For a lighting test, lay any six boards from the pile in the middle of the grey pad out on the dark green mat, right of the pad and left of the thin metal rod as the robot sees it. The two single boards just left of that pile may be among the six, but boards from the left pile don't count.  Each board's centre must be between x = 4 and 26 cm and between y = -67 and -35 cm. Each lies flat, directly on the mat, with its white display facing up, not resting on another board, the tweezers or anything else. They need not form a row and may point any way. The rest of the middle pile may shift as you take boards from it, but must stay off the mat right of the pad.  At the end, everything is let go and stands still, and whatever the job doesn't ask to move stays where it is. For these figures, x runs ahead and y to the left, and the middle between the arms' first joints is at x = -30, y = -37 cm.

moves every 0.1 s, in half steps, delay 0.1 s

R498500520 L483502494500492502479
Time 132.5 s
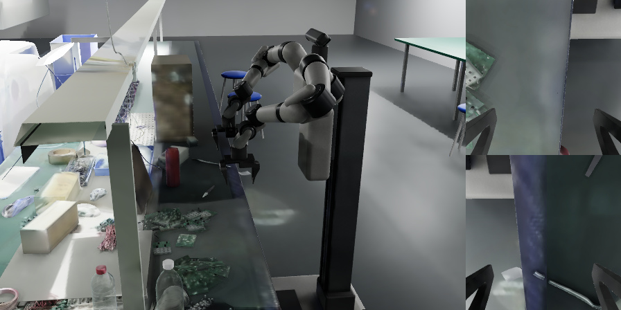C520 R495677747502600498401501488090e541589810 L506679660502600500599498511089e562591611

R497502540 L467508488502482500479
R492500566 L446508480500474502490
R494500574 L444516477500470502500
R496504568e536458504 L455516487502474502500
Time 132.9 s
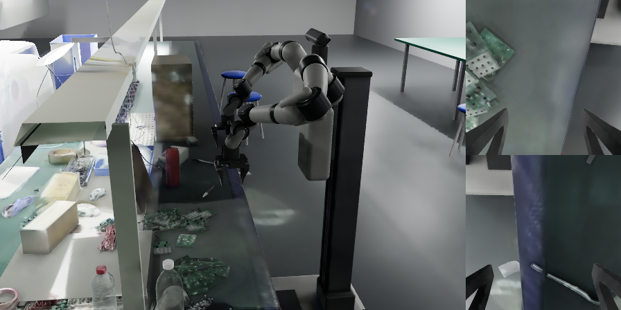C520 R494676756501600497401501486090e547585811 L496679657500600500597500526067e558594612

R494504568e532462500 L455514485502474502500e471520511
R488494569 L452516482502472500500e466522512
R484492571 L446510480500474502500
R491500576 L440504483499474506500
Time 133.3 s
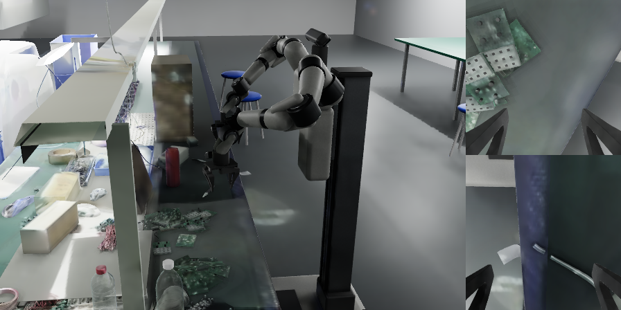C520 R493677769502600497401501487090e553579812 L485680653497600500590502543067e552600614

R492500574 L447514484502472502500
R492500572 L453518485502474500500
R496502568 L455520485502474500500
R500502556 L457520485502476502500
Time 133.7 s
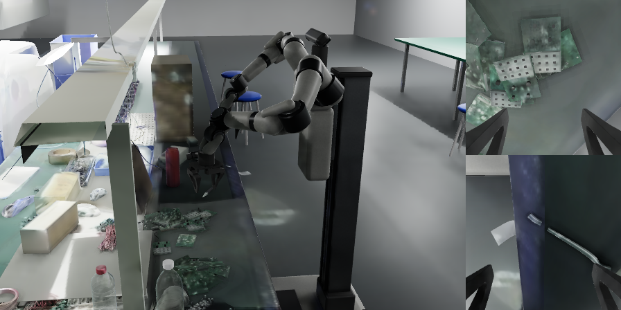C520 R491677782501600497401500487090e558575813 L474681649495600500581505558067e546605617

R498502550 L465520488500480502500
R499502540 L477520491500484500500
R501502526 L487514494502490498500
R502502520 L495518493500494498500e491502507
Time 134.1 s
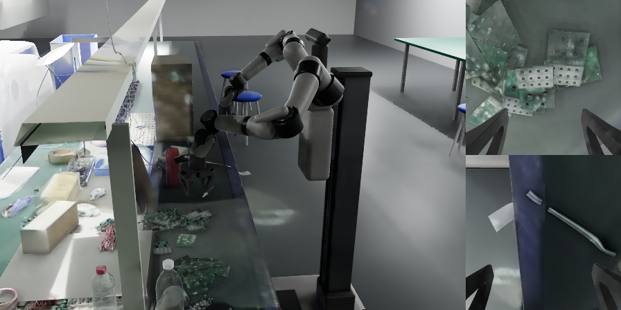C520 R490677790501600497401500487090e560574813 L467683648493600500575505566067e542609620

R500502516 L499524494e493502505
R502502518 L500526498500496500500
R502502516 L496516500
R502502514 L498516498
